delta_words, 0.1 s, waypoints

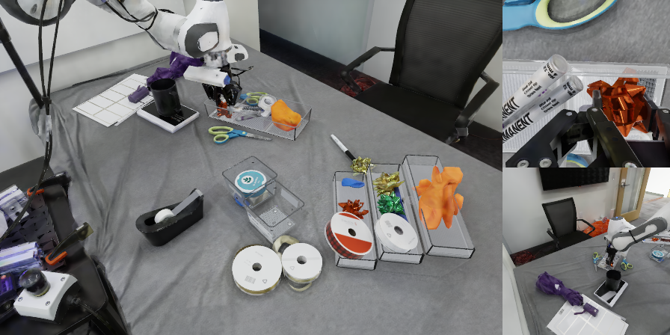R -127 595 949, 0 100 0, -87 0 49, 40. Camera 619, -4 67 74, 100 6 0

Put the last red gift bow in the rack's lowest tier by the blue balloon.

R up 25 near 2 tipaway 0 open 1
